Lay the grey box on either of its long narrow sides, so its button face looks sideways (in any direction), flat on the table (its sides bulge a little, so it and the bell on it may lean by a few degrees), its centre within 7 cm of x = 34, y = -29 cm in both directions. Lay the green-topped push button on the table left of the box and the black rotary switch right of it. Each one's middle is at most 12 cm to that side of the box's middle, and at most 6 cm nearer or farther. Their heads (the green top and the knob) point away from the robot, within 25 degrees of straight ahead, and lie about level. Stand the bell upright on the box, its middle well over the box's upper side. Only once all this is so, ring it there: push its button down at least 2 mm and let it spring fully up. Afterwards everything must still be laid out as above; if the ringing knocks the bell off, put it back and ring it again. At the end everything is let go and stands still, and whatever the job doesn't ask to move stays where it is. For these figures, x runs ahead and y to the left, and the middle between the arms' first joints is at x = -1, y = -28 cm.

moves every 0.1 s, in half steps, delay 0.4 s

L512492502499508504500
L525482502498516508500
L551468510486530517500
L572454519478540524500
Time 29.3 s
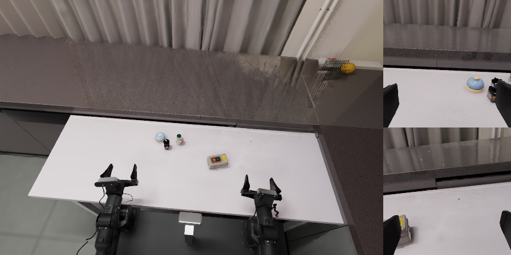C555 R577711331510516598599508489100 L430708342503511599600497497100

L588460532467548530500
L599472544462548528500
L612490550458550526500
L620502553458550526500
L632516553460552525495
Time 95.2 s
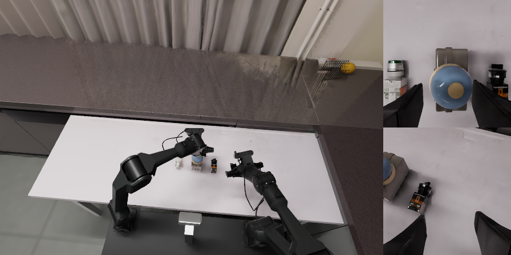C555 R555712347482574564596500527047 L510723367504595531600499491051

L500502500500500500506
L503504499500500500506
L505510497500500500520
L506516495500500500517
L508528496501500498522
L509538499503498499515
L508552501503498499511
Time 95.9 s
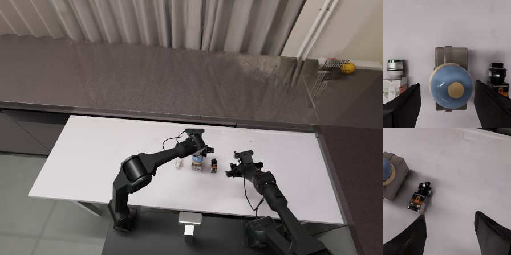C555 R555712347482574564596500527047 L511724367503595531599500490068

L508562502
L505558504
L503552505
L501534504
L501520504
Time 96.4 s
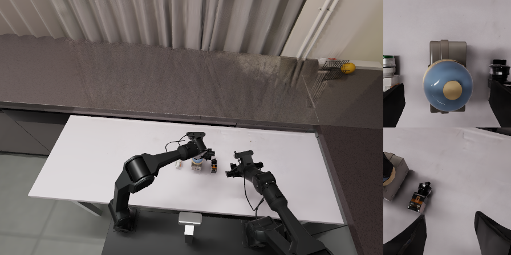C555 R555712347482574564596500527047 L512732365503595530600500491089

L499510504
L499504504
L499504504503500499466
L499502504503500499466
L499502504502500501479
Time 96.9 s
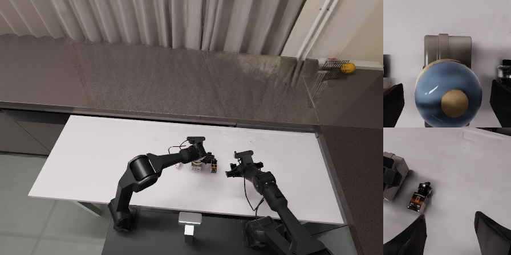C555 R555712347482574564596500527047 L513738365503595530600500491089

L497502503502500501493
L495502503500500500493
L495502503500500500493
L496500501
L494496500
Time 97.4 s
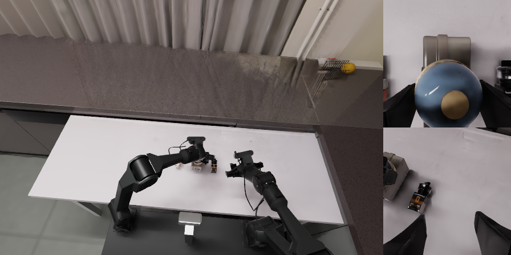C555 R555712347482574564596500527047 L513738365504595531600499491063

L491492501499500497490
L489490501498502493490
L487490502498502487490
L489490503496500480490
L495494503498500480490
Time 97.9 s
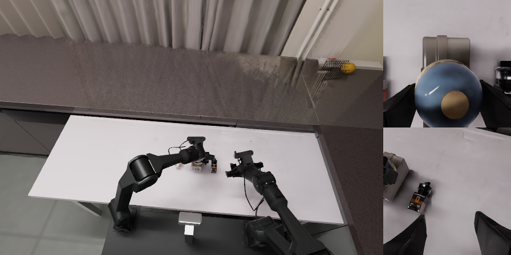C555 R555712347482574564596500527047 L513738366504595531600498490063

L499498502497500482490
L504498501499500489490
L504500499498500493490
L504500499
L504500499
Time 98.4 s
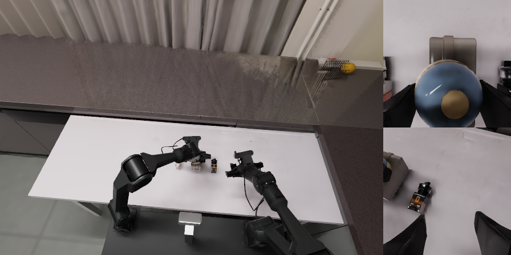C555 R555712347482574564596500527047 L510738366512594531599490490063

L504500499
L504500499
hold
hold
hold
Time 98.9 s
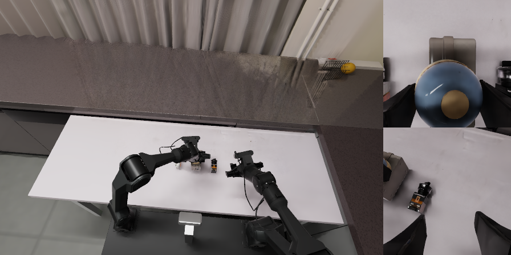C555 R555712347482574564596500527047 L510738366514594530599489490063

hold
L503496499
L500494500
L498492499
L496488501
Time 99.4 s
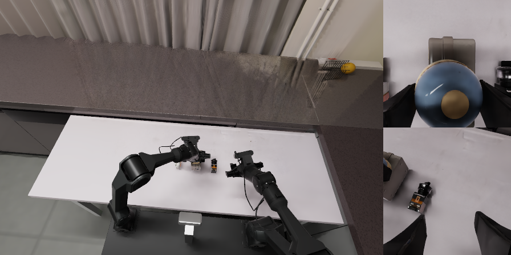C555 R555712347482574564596500527047 L510738366515594530599488490063

L496488501
L496488501
L496488501
L496488501
L497488501
L498488499
L498490499
L500492500
L500496500
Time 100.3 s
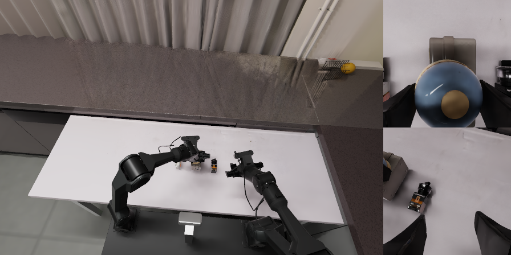C555 R555712347482574564596500527047 L510738366515594529599488489063

L501498503
L501498503
hold
hold
hold
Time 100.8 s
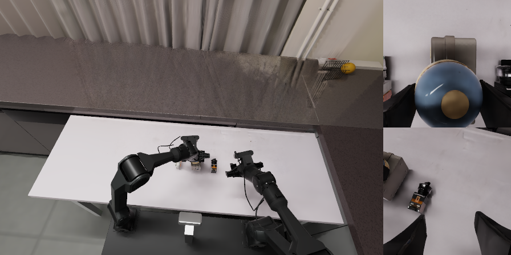C555 R555712347482574564596500527047 L510737366515594529599488490063

hold
L502500501
L502504501
L500506500
L500508500
L500508500
L500508500
L499506502500500500520
L499506502500500500520
L500506500500500500514
L500506500
L498508499
L498506499
L498504499
L500496500
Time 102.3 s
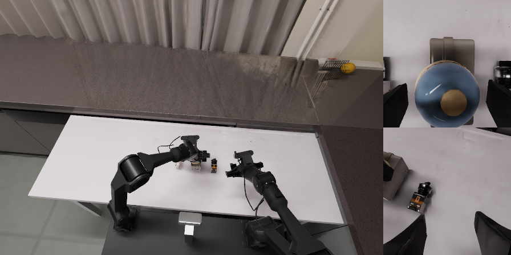C555 R555712347482574564596500527047 L510737366516594530599487490082

L498486499
L498466499
L498444499
L498432499500500506489
L499428497499500508489
L497442497498500514479
L495454496496502520484
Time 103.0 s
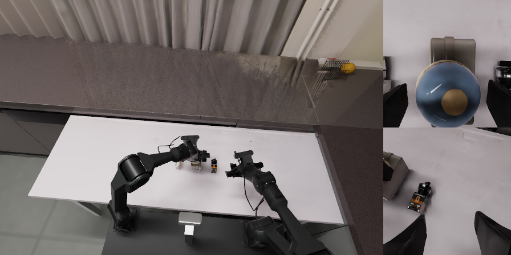C555 R555712347482574564596500527047 L510734366514594530599488491079

L496468492496502518486
L494484492496504518493
L494492494498504512500
L495494496499504508500
L495496496500502506500
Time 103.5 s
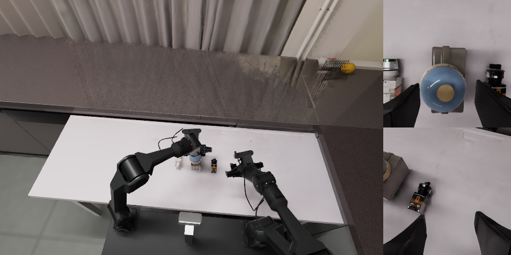C555 R555712347482574564596500527047 L510724367508596529600494492054

L497496497500502506500
L495496496500502506500
L497496497
L497498497
hold
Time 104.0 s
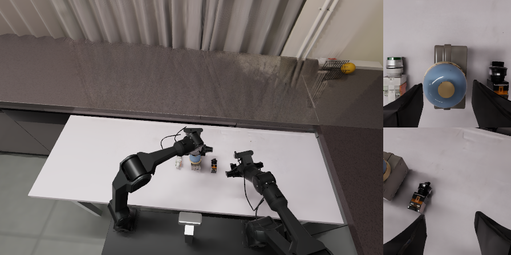C555 R555712347482574564596500527047 L510724367504596528600498491051

hold
hold
hold
L502502501501500498483
L502506501501500498483
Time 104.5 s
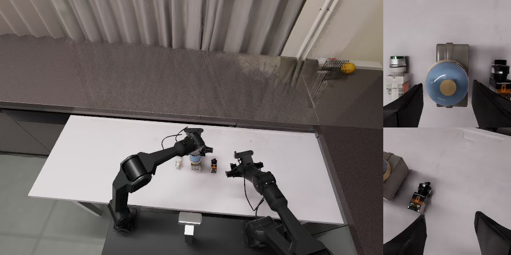C555 R555712347482574564596500527047 L509723366503596528600500491051

L504510499501500498475
L504514499501500498482
L506518500501500498474
L506520500501500498482
L504520499
L503520499
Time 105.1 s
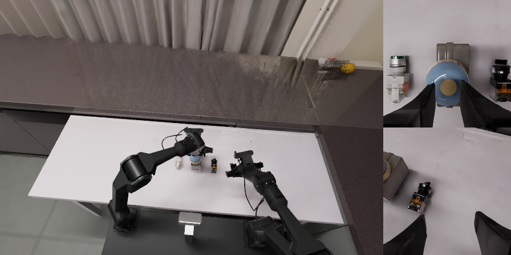C555 R555712347482574564596500527047 L509724366503596528600500490018

L501518498
L498518499
L498518499
L498518499
L499518497
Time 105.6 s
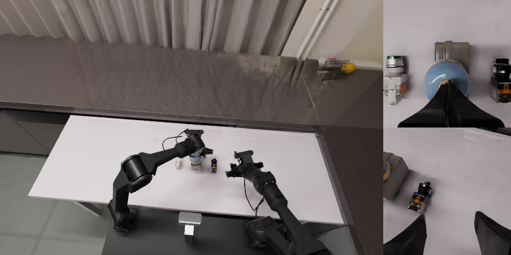C555 R555712347482574564596500527047 L509727366503596528599500489000

L497518497
L497520497
L500500500500500500500
hold
hold
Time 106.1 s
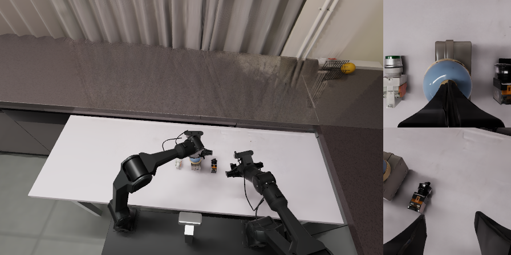C555 R555712347482574564596500527047 L509728366503596529599500489000

L498504499
L496488499501500496500
L496470501504498493500
L494440500509498486500
L494414500513498479500
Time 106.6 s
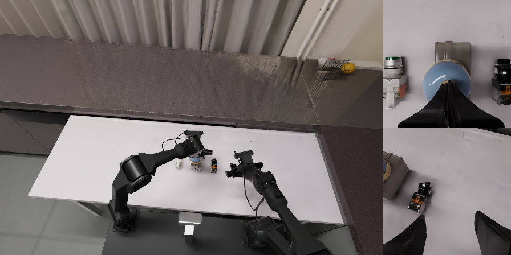C555 R555712347482574564596500527047 L509727366504596529599499489000

L485400489514500477515
L474400481514500477515
L462416467512502481536
L455430458510502482526
L465454464508504488538
L478472476505502491526
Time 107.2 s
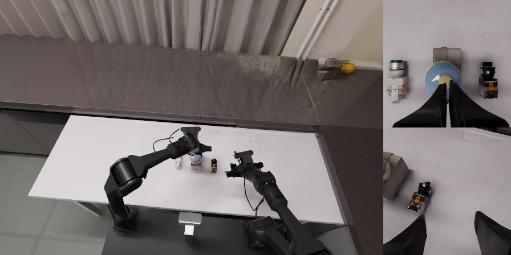C555 R555712347482574564596500527047 L507710364516592537599488488020

L490486484504502495513
L493494489
L494494492502502494500
L494494494
L495494494
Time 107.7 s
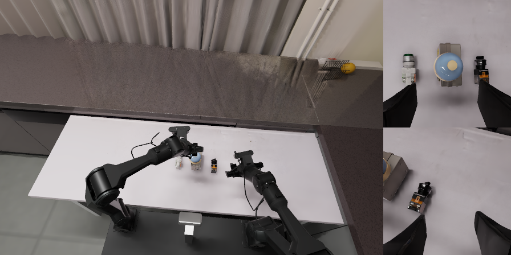C555 R555712347482574564596500527047 L500702358521589540598483486064

L501496498
L504500499
L506502502
L506504502
L506504502
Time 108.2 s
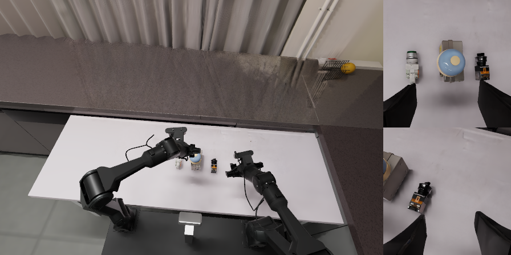C555 R555712347482574564596500527047 L498700356523588541597482486064

L506504502
L508502502
L508500502
L508500502
L506500502
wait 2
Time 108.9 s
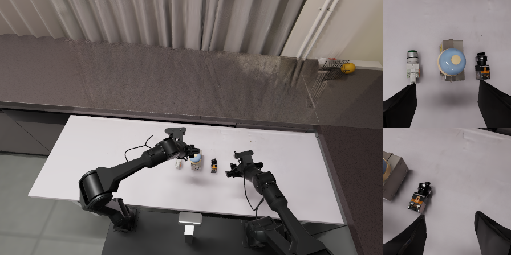C555 R555712347482574564596500527047 L498701356523588541597482486064

hold
hold
hold
hold
hold
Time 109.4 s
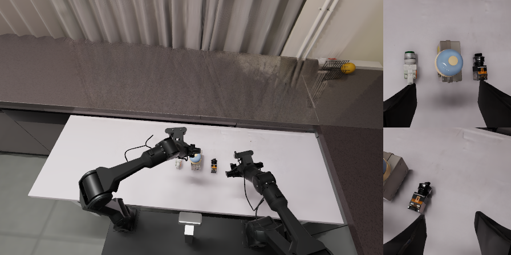C555 R555712347482574564596500527047 L498700356524588541597480485064

hold
hold
hold
hold
hold
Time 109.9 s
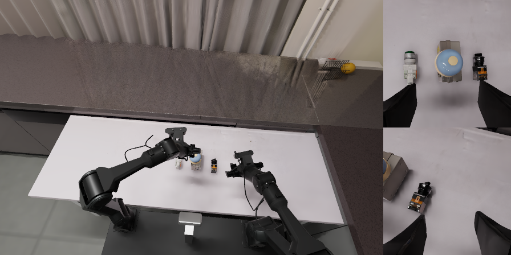C555 R555712347482574564596500527047 L498700356524588541597480485064

hold
hold
hold
hold
hold
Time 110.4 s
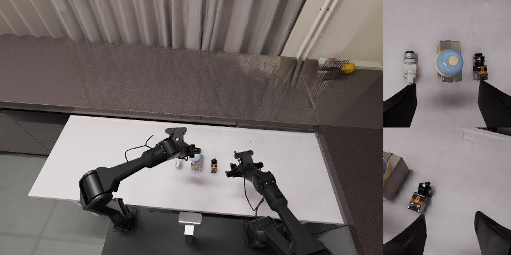C555 R555712347482574564596500527047 L498701356524588541597481485064

done
